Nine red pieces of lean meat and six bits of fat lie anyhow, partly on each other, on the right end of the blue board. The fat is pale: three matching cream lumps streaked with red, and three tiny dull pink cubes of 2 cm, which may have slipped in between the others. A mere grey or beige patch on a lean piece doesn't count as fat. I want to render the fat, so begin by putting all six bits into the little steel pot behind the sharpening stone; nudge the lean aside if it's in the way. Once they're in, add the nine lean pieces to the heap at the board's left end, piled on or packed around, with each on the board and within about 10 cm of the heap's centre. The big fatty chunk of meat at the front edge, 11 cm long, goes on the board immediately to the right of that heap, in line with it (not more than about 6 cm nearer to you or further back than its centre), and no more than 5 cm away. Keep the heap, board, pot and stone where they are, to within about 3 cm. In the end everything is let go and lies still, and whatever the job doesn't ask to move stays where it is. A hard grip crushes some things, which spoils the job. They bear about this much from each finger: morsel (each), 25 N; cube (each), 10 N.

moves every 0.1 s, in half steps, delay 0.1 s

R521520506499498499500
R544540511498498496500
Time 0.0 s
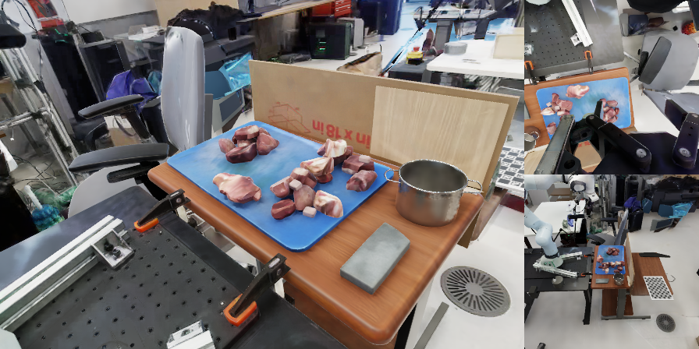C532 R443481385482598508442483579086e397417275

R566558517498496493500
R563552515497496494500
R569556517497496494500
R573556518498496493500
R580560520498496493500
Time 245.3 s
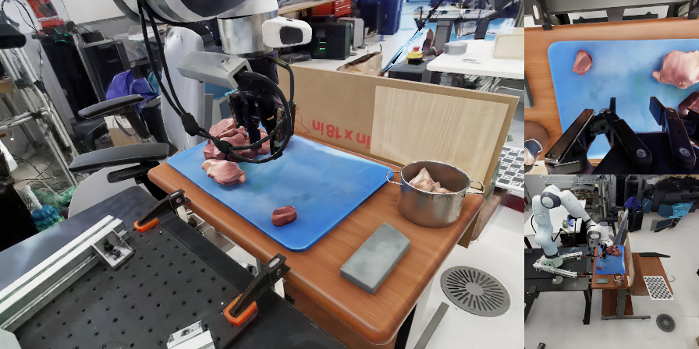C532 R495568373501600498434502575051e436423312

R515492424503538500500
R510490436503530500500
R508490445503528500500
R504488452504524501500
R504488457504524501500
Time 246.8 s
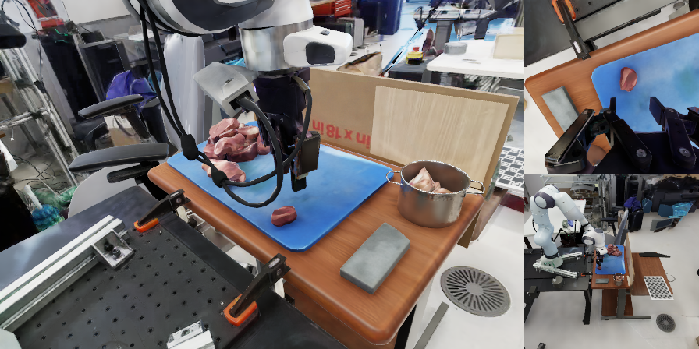C532 R504569352500600498459502591051e436421306

R488488495503508503500
R488488495503508503500
R487488496503508503500
R489488498501506501500
R491490497
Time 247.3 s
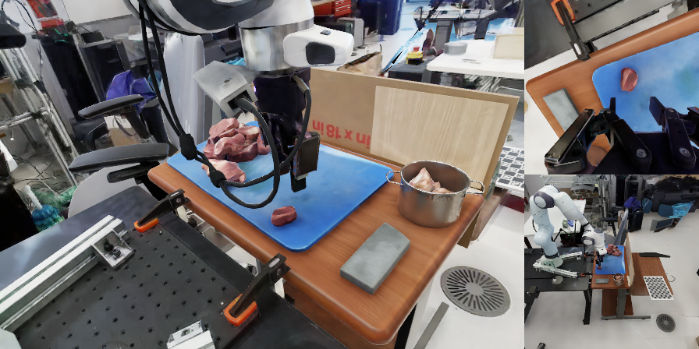C532 R504569352500600499461501592051e436421305

R493494499
R494498497
R496500499
hold
hold
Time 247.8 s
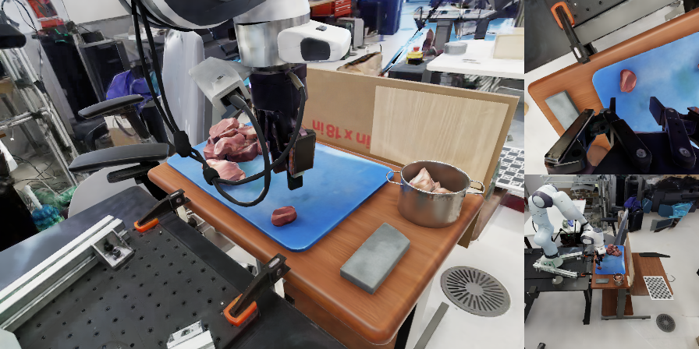C532 R503567351500600500462500593051e434420304

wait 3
R503500503
R503500503
R494518500
R487536496
R483556495
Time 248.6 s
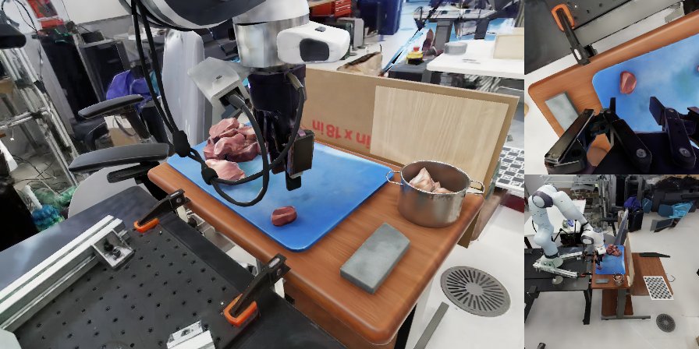C532 R502568351499600499462501592051e435421304

R483570495
R490568499
R496566502
R502558504
R503550506
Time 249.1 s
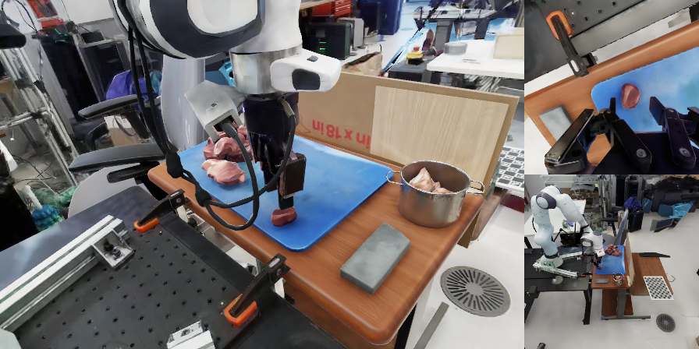C532 R499576349498600498462501593051e438423308

R505544507504498496500
R506540508504498496500
R506538508504498496500
R506538508504496496500
R507536507504496496500
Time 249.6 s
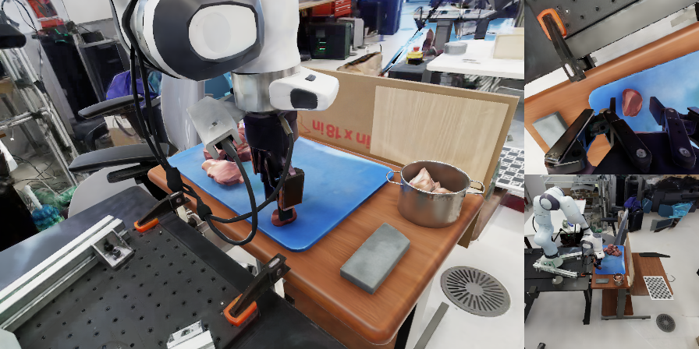C532 R498581349498600498463501593051e441425311

R507530507504496496500
R509526505
R509520505
R510518507
R510516507
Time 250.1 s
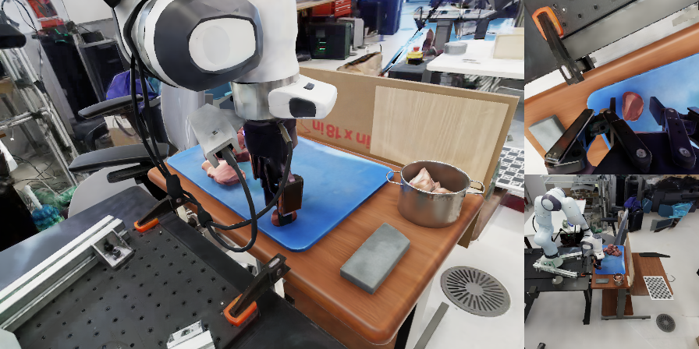C532 R498583349499600498463502593051e443426313

R510516507
R507516504
R504512501
R504506501
hold
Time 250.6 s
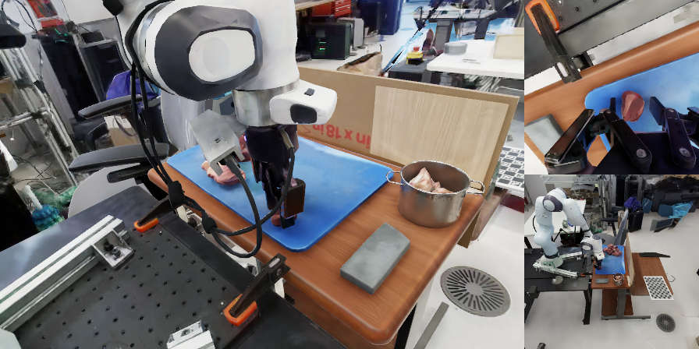C532 R499585350500600499462501592051e444427314

R501498501
R501496501
hold
hold
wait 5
R497498497499500501460
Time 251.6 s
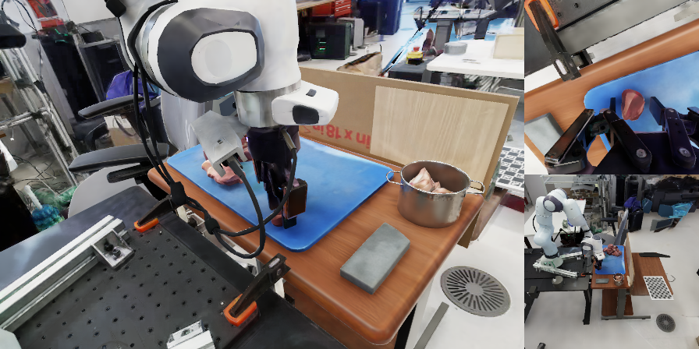C532 R500585350500600500462501592051e445427314

R497500497499500501460
R497500497499500501460
R497500497499500501461
R497500497499500501470
R497500497499500501474
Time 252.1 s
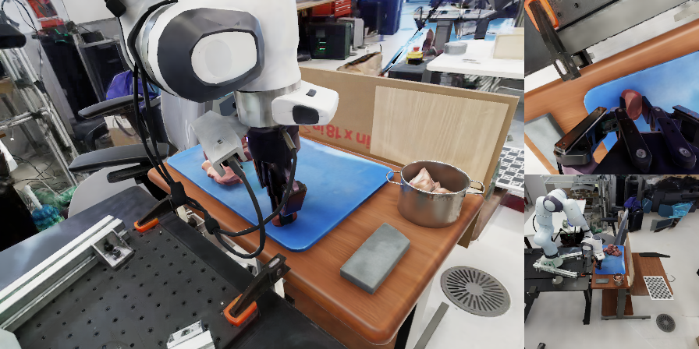C532 R500585350500600500462501592025e445427314

R497500497499500501475
R497500497499500501475
R499480501499500501475
R497460506
R497438530
R498420555501496499490
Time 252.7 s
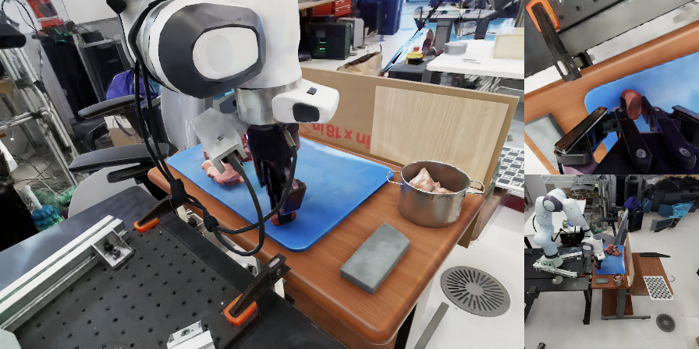C532 R499584351499600499461501592024e443427313

R495406588
R493400608500494497490
R492400621500494497490
R493402625500494497490
R496406622
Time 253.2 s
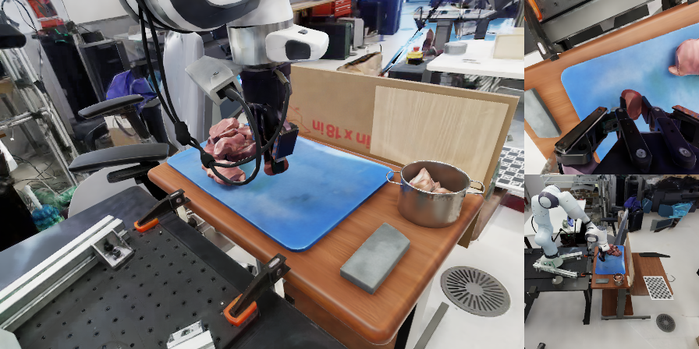C532 R497566370498600501457499590024e435422311

R499408622497496497490
R500410620496496496490
R503410623496496496490
R505436592
R508462559
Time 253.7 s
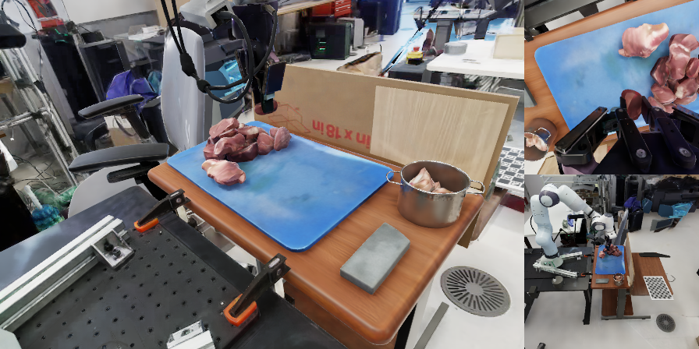C532 R495548392498600501453498588024e432422312

R512492528
R515508511
R513514507
R513512507
R513510507
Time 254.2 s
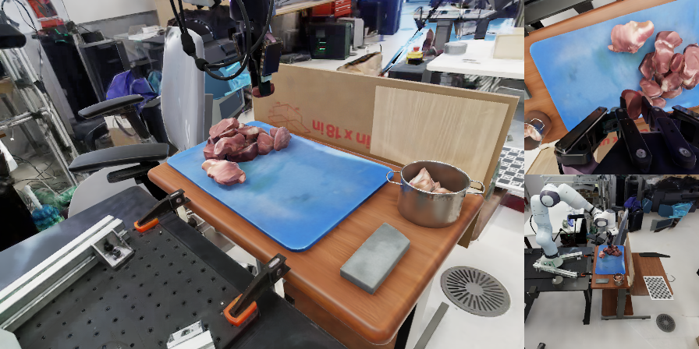C532 R495546395498600501453499588024e432422312

R512508508
R507506507
R503502506
hold
hold
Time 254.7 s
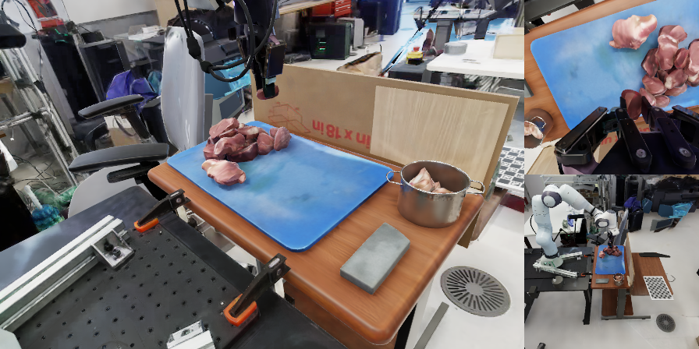C532 R497547395500600499454501589024e433423314

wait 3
R498498496
R498498496
R498498496
R498498496
R498498496
R485510522500506500490
R472520545500514500490
R471522549500514500490
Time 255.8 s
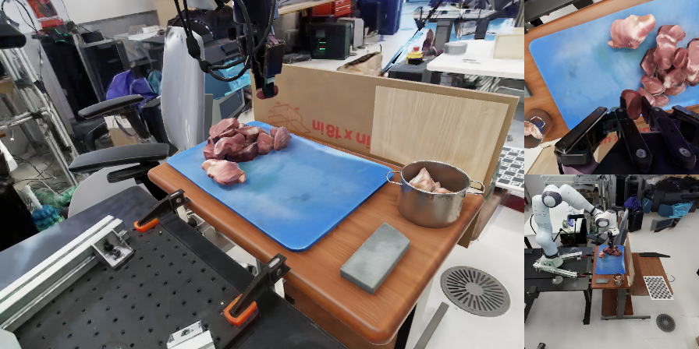C532 R496547397500600499456501590024e433423315

R468538563500516500490
R472550572501518499490
R482546560501514499490
R487558561503516500490
R490566561504518498490
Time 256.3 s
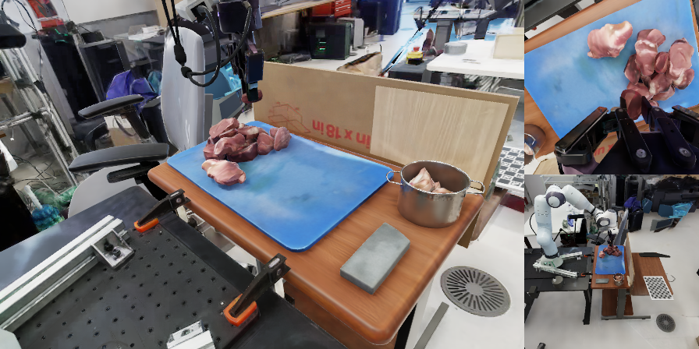C532 R488552405499600498465502593024e433426320

R494578557504520498490
R495582553504518498490
R499570543504514498490
R504562534504510498490
R508552527506508497490
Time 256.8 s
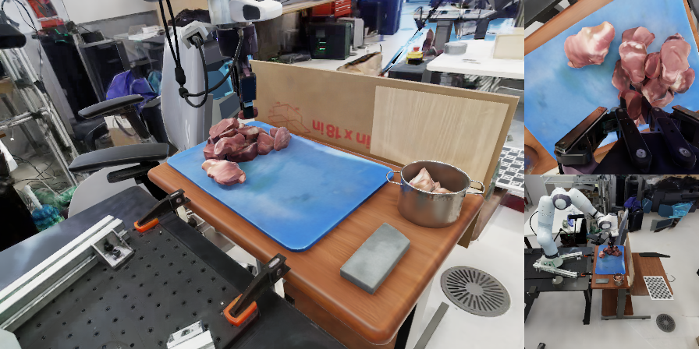C532 R485563410499600497474503597024e436430328

R511546524506506497490
R511542521506504497490
R509538519506504497490
R509534519506502497490
R508532518
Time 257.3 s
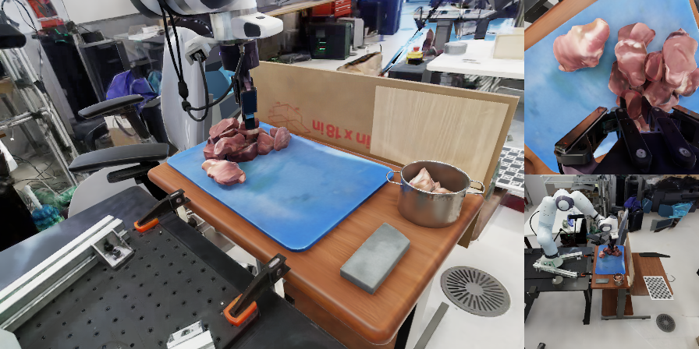C532 R485570411499600497477502597024e438434331

R508532518
R508530518504502498490
R508526518
R509520517
R509516517506502497490
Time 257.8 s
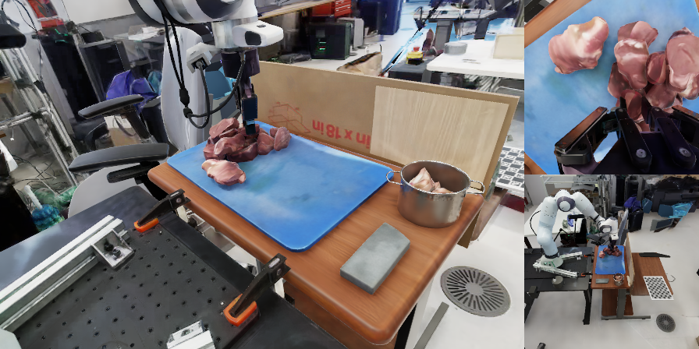C532 R485573411499600497477503597024e439435333

R509514517506502497490
R509512517506502497490
R508512515
R506512514
R505510510
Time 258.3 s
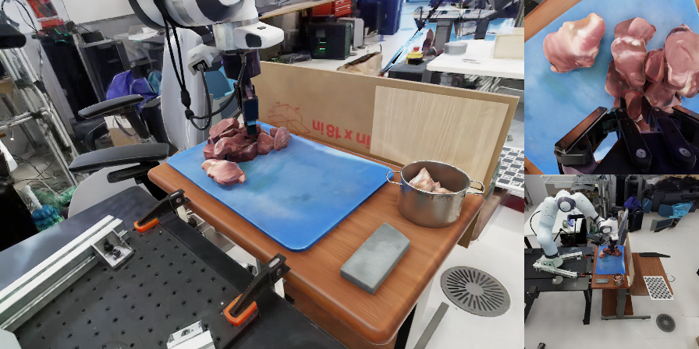C532 R486574413500600499478501598024e439436333

R503506506
hold
hold
R500496500
R499496499
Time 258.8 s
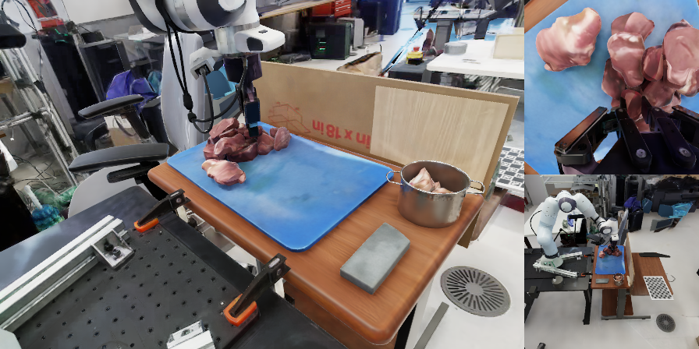C532 R487575414500600500478500598024e439437334

R497496497
R497498497
R497498497
R497498497
R497498497
R497498497
R497496497499500501514
R497496497499500501512
R497478497499494501512
R497462497499490501506
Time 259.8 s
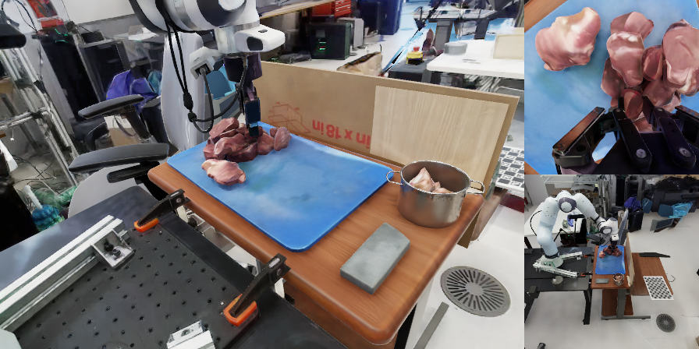C532 R487575414500600500478500598033e439436334

R494456495499478501500
R491458489499470501500
R486466479499460501500
R482474472497454503500
R479482461496448502500
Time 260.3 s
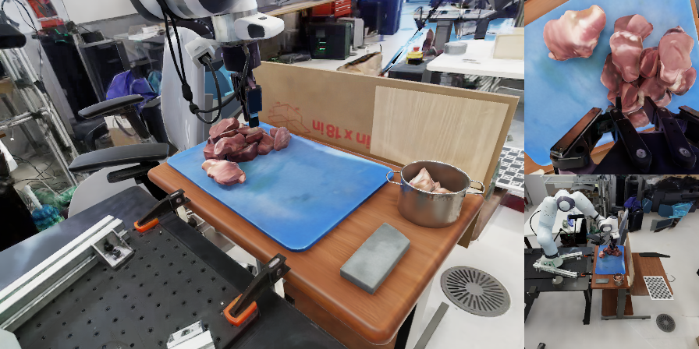C532 R486569415501600501466499594036e438434332

R477484457496444502500
R477486454497440500500
R477486454497440500500
R477488454499438499500
R478488456500438500500
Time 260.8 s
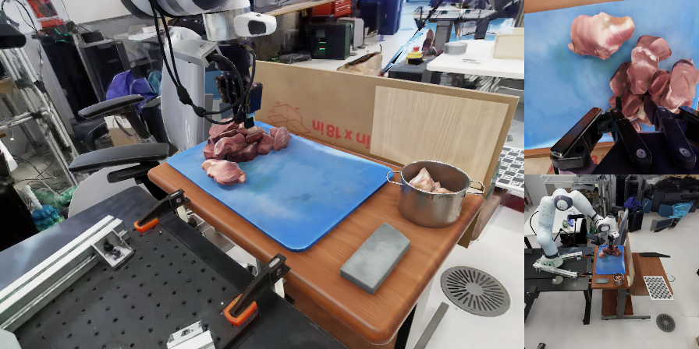C532 R483568410500600499438500578036e437431328

R479492458501438499500
R482492461501438499500
R482494461503438497500
R480496463503438497500
R482496464504438498500
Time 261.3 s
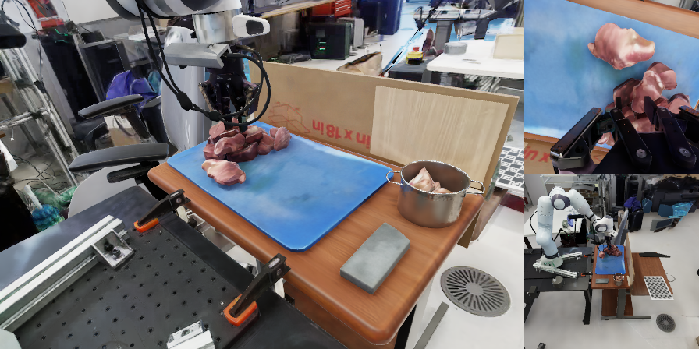C532 R479568404499600498414500551036e436429324

R482496464504438498500
R482494464504438498500
R483494462503438497500
R482494464503438497500
R483494465504438496500
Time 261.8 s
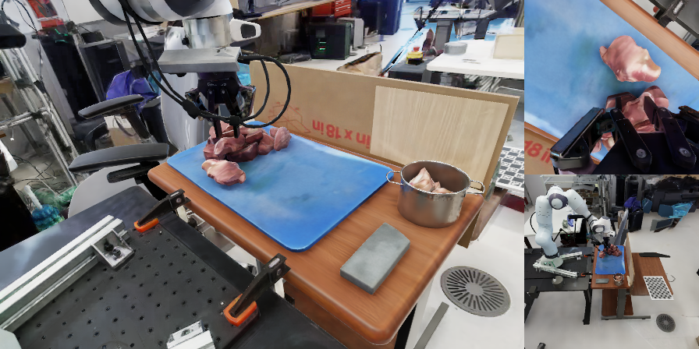C532 R475569399498600498402499518036e436426321

R489492474504454496500
R491492475504456496500
R492492476503458497500
R492492476503458497500
R492494476503460497500
